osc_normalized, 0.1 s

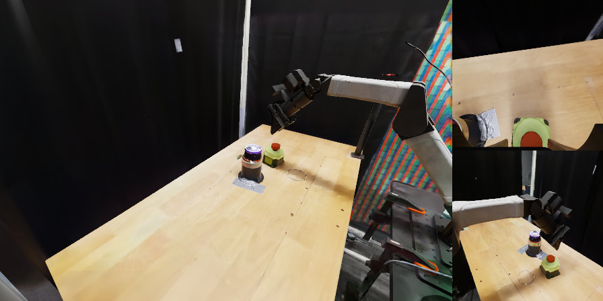R 579 -48 161, 68 -6 -73, -9 -100 0, 51. Camera 274 648 467, 56 -67 -49, -76 -65 1

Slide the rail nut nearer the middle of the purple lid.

[-0.016, 0.061, 0.043, -0.001, -0.010, 0.017, -0.40]
